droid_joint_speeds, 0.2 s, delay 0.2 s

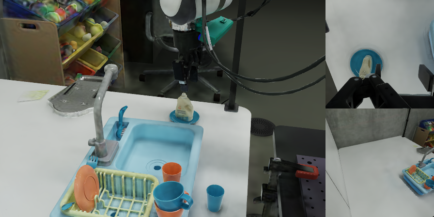R joints -27 30 -12 -118 3 144 -22, 440 -372 176, -8 -2 -100, 29 96 -4, 59. Camera 322 537 640, 18 -84 -51, -98 -21 0

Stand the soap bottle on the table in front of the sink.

[-0.14, 0.20, 0.05, 0.23, 0.09, 0.01, -0.07, 0.32]
